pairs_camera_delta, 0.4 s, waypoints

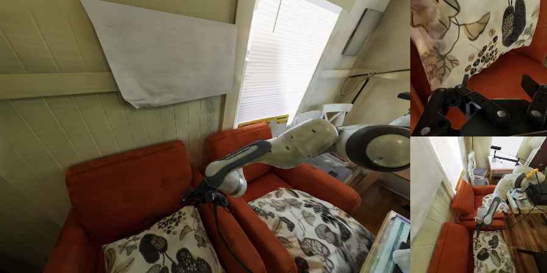R -87 347 650, -67 72 19, -67 -48 -57, 87. Camera 548, 3 -86 -52

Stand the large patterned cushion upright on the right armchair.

position x=+51 y=-49 z=-30 rotation rx=+0.2 ry=+0.2 rz=-2.1 grip=+1
